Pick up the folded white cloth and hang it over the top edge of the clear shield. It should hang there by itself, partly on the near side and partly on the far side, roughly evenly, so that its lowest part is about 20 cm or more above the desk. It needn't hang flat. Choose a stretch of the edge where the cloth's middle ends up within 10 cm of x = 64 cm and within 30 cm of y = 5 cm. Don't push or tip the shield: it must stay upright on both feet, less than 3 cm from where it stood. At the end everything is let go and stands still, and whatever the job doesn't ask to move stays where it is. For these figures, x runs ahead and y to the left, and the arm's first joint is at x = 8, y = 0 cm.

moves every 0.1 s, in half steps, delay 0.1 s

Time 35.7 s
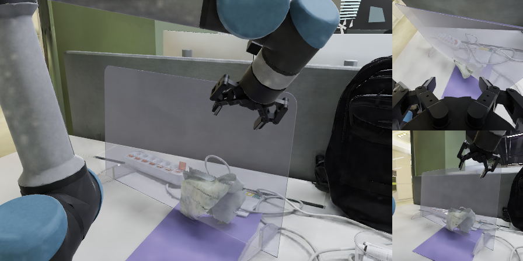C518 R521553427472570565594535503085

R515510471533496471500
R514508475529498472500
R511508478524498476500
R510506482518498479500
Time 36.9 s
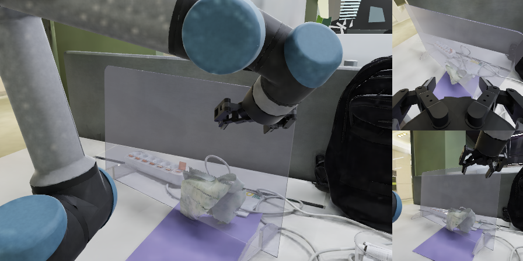C518 R525555421483559579598514511085

R523676531521476491500
R511758549530466489500
R503726545526472491500
R472752557530470489500
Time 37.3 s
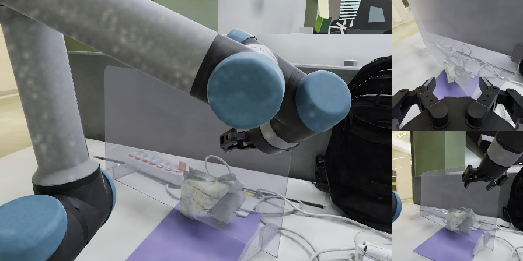C518 R528572424478554581598510520085

R443740559530472489500
R445686548523478491500
R445650539519482493500
R459594526512488495500
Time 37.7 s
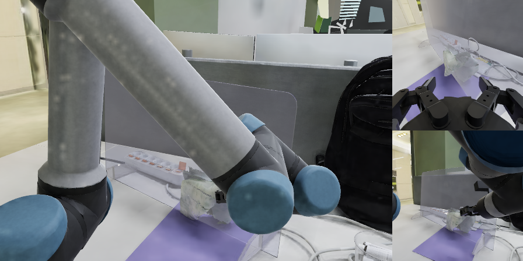C518 R524600430471545584595503531085

R474558517507492498500
R485532511
R492518506
R495510503
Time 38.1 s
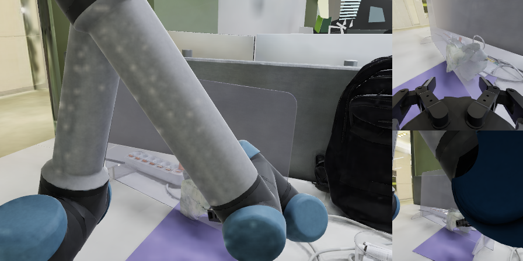C518 R520609433468543585594500535085

R497506503
R497504503
hold
hold
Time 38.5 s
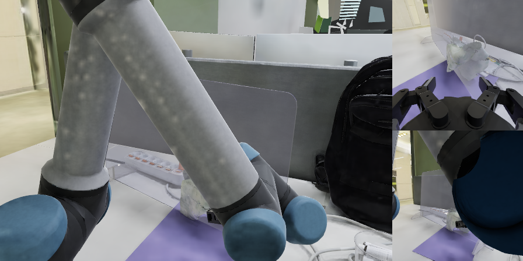C518 R519610433468542585593500536085

hold
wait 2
R498500509505500510461
R494502516509500521461
R493504523512498526461
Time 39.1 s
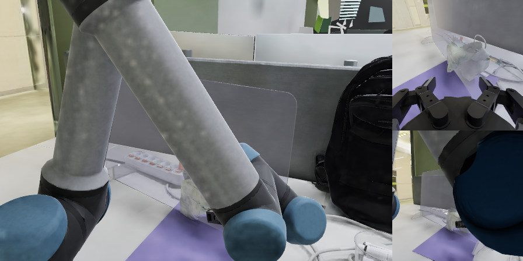C518 R519610433467541585593501536085

R493506526514498530490
R493506526514498530472
R493506526514498530486
R495504524513498527500
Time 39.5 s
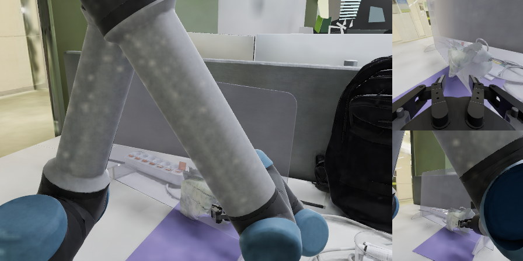C518 R518610436462533586592511537046

R496504523512498526500
R496504520512498523500
R497504519510498522500
R498504517509498521500
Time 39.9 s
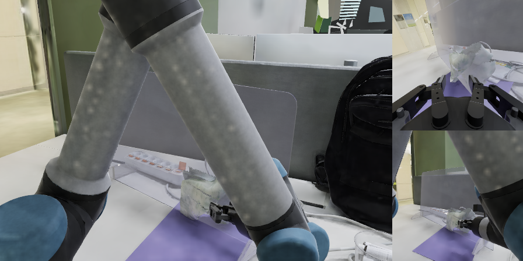C518 R517611439458524588590519538046

R498502514508498518500
R498502514507498517500
R501502511505498512500
R501502511505498510500
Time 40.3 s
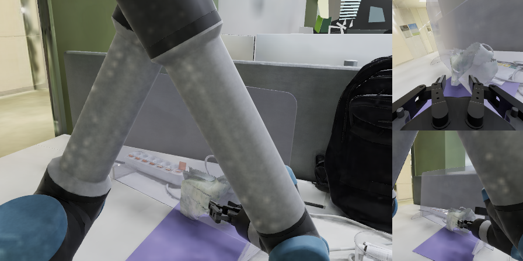C518 R516612441455517588588525540046

R501502508505500510500
R501502508505500510500
R501502508505500510500
R501500508505500510500
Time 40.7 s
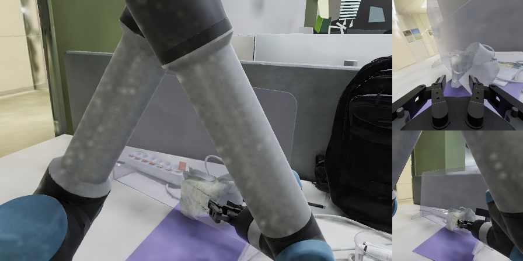C518 R516612442454513588587528541046

R501500508503500508500
R501500508503500508500
R501502508503498508500
R502502507503498508500
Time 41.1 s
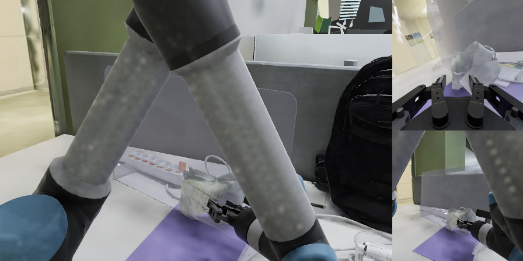C518 R515612443454510588586531541046

R502502507503498508500
R502502507503500508500
R501502508505500507500
R500500506505500507500
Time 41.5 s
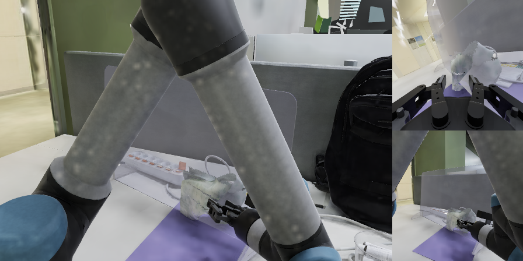C518 R515612444453507588584534542046

R502500504
hold
hold
hold
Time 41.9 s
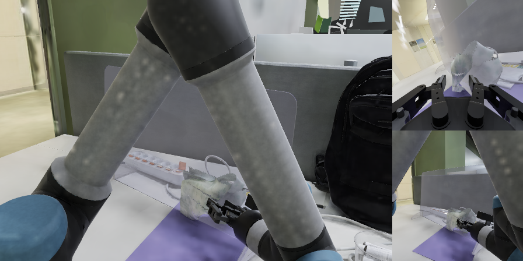C518 R515613445453505588583535543046

hold
hold
hold
hold
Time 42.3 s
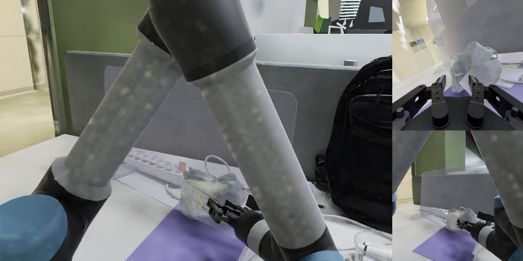C518 R515612445453504588583535543046

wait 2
R491506508495502496500
R484512515491504492500
R476516522488504490500
R477514520488504490500
R475510523494506498500
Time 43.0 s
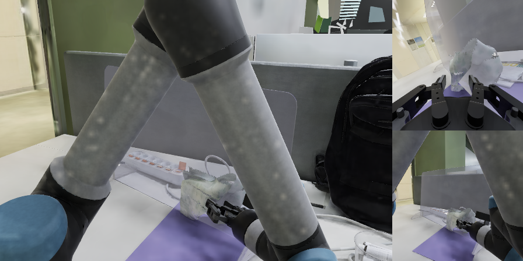C518 R514614446454508588584534541046

R473504525500506506500
R472500526505506512500
R472498526507506517500
R477498520507506514500
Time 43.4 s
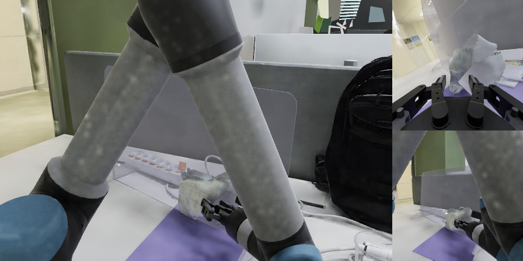C518 R511615449456509589585535539046

R480492517503508527500
R484484515500510537500
R488478511495512549500
R494472510491514556500
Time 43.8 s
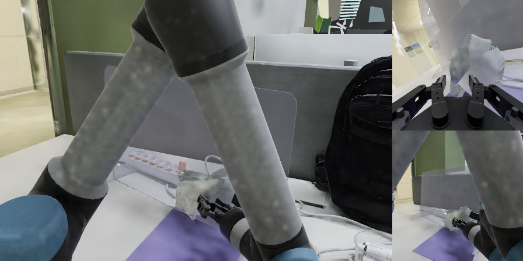C518 R509614451458503591583543537046

R502470507481516558500
R510470506476516558500
R516470506470516556500
R520470504467516553500
